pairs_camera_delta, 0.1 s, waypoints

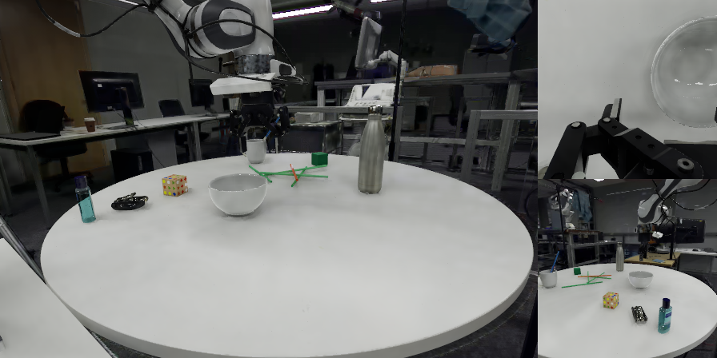R -19 -63 714, 7 96 28, -91 -6 41, 87. Camera 300, -3 -96 -28

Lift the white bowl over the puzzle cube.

position x=+6 y=+5 z=+5 rotation rx=-0.1 ry=-1.2 rz=+1.6 grip=+1
